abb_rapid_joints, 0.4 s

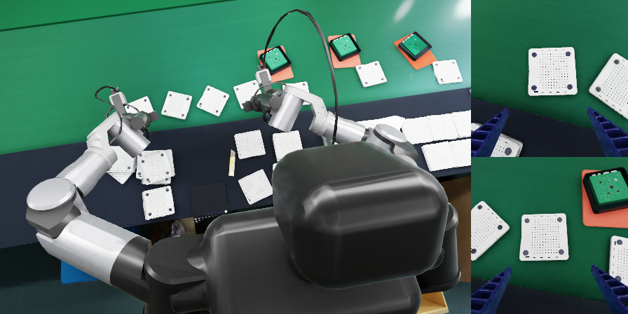R joints -51 -28 50 -86 -22 66 -39, 515 -71 90, 60 11 -79, 17 -98 -1, 103. L joints -54 71 -72 -85 45 40 20, 502 393 86, 55 14 -82, 25 -97 0, 103. Camera 74 106 1022, 24 -5 -97, -17 -99 1
T_ROB_R: MoveAbsJ [-51.1,-28.4,50.1,-85.6,-22.3,66.3,-38.7], vmax, fine, tool0;
T_ROB_R: g_MoveTo 103.1;
T_ROB_L: MoveAbsJ [-53.6,70.8,-72.1,-85.2,44.7,40.4,20.4], vmax, fine, tool0;
T_ROB_L: g_MoveTo 102.6;

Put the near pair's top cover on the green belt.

T_ROB_R: g_MoveTo 103.4;
T_ROB_L: MoveAbsJ [-53.5,71.0,-71.8,-85.4,44.5,40.5,19.9], vmax, fine, tool0;
T_ROB_L: g_MoveTo 103.4;
